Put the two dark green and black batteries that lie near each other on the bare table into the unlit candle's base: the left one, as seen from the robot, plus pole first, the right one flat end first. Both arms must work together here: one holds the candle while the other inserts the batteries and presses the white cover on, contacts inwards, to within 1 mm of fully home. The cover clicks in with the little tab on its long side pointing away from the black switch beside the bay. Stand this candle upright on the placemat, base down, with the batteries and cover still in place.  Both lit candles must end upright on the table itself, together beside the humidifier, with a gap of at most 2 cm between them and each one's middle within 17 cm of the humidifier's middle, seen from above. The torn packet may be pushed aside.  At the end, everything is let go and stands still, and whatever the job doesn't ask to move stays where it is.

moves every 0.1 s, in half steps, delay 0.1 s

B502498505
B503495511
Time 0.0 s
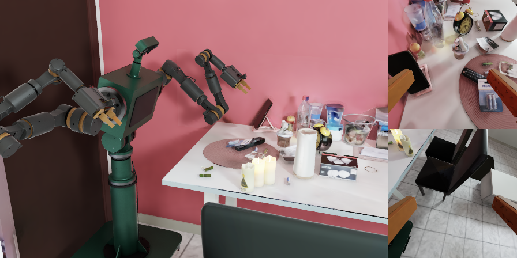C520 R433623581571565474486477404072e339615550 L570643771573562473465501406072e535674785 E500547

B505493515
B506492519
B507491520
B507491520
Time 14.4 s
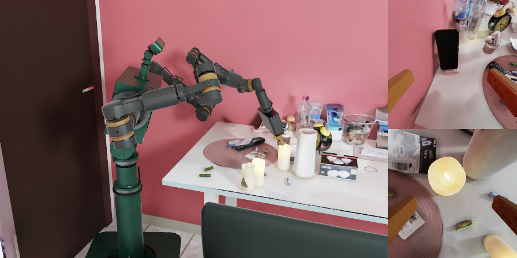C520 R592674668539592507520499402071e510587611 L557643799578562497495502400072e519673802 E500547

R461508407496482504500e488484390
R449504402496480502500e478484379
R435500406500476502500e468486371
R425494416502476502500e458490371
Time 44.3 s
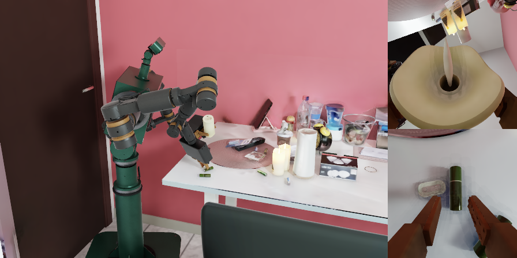C520 R512703666537588529562499421025e510588592 L521680722570491429561456566052e396699754 E500547

R500506500
R500506502
R500506500
R500504500
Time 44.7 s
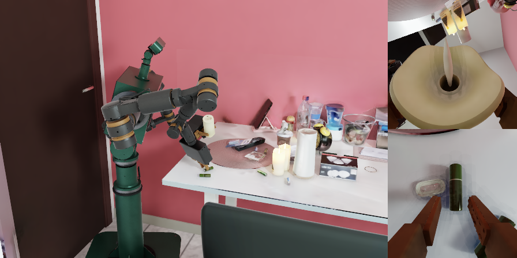C520 R512704666537588529562499421025e510589592 L521680722570491429561456566052e396699754 E500547

R500504500
R500506500
R498506500
R498504500
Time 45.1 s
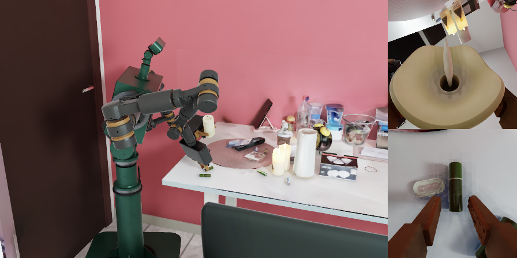C520 R512705666537588529562499421025e511590592 L521680722570491429561456566052e396699754 E500547

R500504500
R500506500
R500506500
R500506500
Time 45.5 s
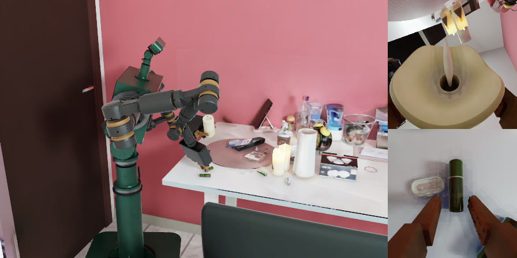C520 R512706666537588529562499421025e512591592 L521680722570491429561456566052e396699754 E500547

R500506500
R500504500
R500504500
R500500500
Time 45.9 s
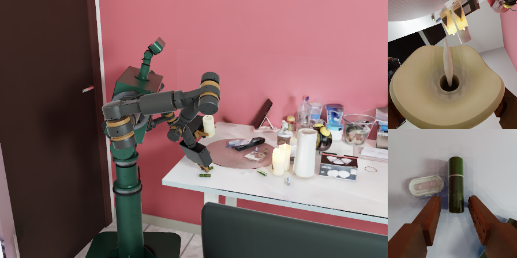C520 R512706666537588529562499421025e512592593 L521680722570491429561456566052e396699754 E500547

R500500500
hold
R498500500
R498498498
hold
R500500500500500500495
R500500500500500500495
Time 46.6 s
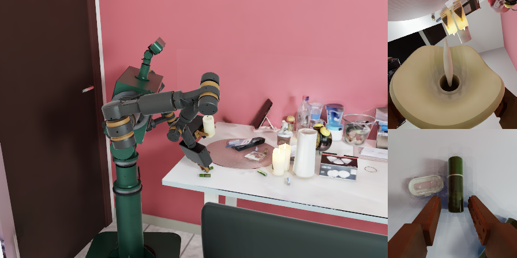C520 R512706666538588529562499421024e512592592 L521680722570491429561456565052e396699754 E500547

R500500500500500500492
R500500500500500500492
R500500500500500500492
R500498500500500500493
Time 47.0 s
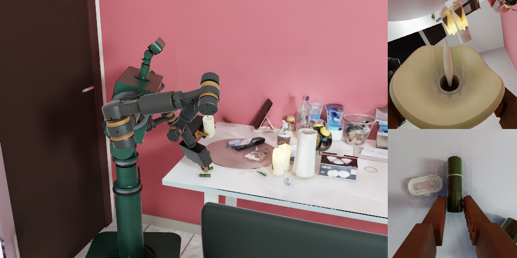C520 R512706666538588529562499421014e512592592 L521680722570491429561456565052e396699754 E500547

R500500500500500500494
R500500500500500500495
R500500500500500500495
R500482500500500500506
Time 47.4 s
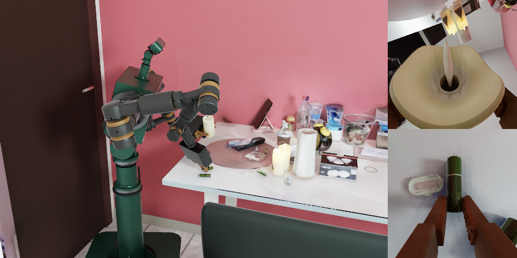C520 R512706666537588529562499421013e511591592 L521680722570491429561456565052e396699754 E500547

R500464500
R502448502
R502438500
R504428500
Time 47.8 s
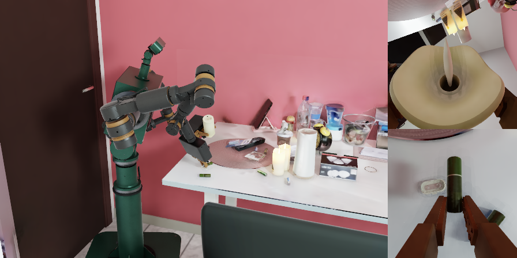C520 R511699665536589528561500421013e506584590 L521680722570491429561456565052e396699754 E500547

R504420502
R504452502516540509500
R504486500533580523500
R496502500537586529500
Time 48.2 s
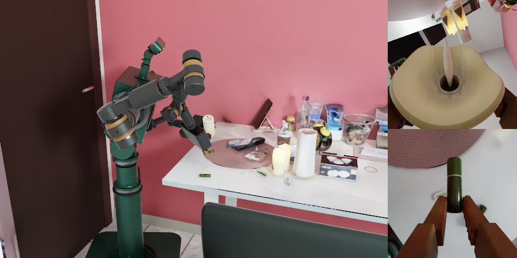C520 R512686665538588528542511410013e498574586 L521680722570491429561456565052e396699754 E500547

R498502502537586529500
R498502502537584529500
R498500502537584529500
R498500502537586529500
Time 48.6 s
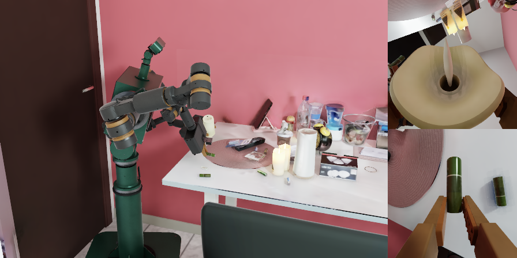C520 R512686665538588528471540413013e504583581 L521680722570491429561456565052e396699754 E500547

R500500502537586529500
R498502500537584529500
R498502500537586529500
R498500502537586529500
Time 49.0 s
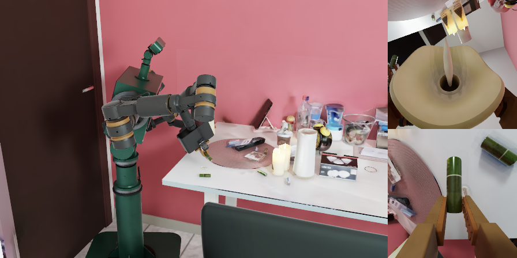C520 R512686665537588528417546467013e509592578 L521680722570491429561456565052e396699754 E500547

R498500502537586529500
R498502500519546515500
R498500502502506502500
R500498500
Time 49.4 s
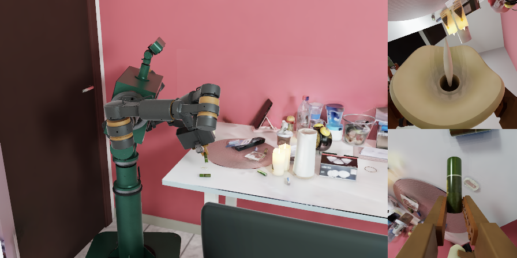C520 R512687665537588528407533518013e511598576 L521680722570491429561456565052e396699754 E500547

R502500500
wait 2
R502498502e500502498
R510496508504502498500e502504500
R519494515510506494500e502504500
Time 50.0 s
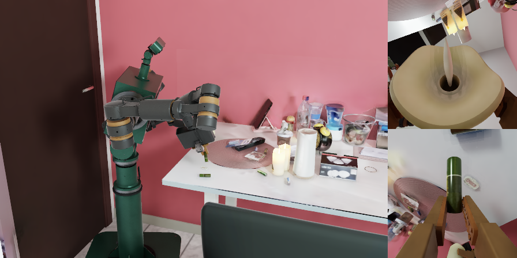C520 R512686666538588529408534518013e511598576 L521680722570491429561456565052e396699754 E500547

R527490521514510492500e504508504
R533486527518510491500e506512504
R535482535522512489500e506512506
R537478539524514487500e508514510
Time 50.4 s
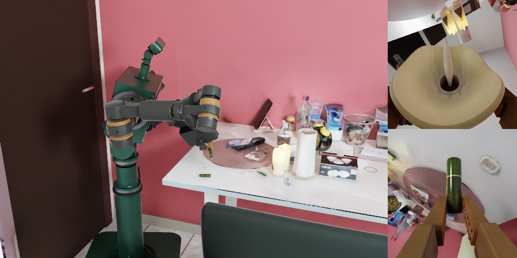C520 R518683672546581537412537529013e512600577 L521680722570491429561456565052e396699754 E500547

R537474543528512487500e508516508
R536470545532510489500e508518506
R532466547536510489500e508520506
R524464549538508491500e510520510
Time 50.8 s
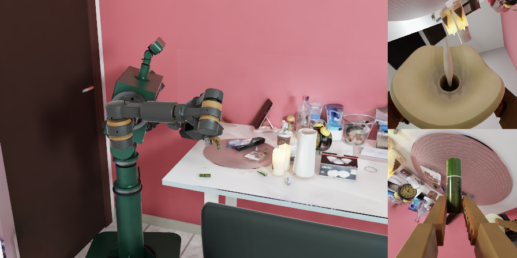C520 R526676681557565549419536546013e514603578 L521680722570491429561456565052e396699754 E500547

R516462549540504493500e510520510
R510458550542504493500e510522510
R500458548540500495500e510522512
R490460546540494499500e508522508
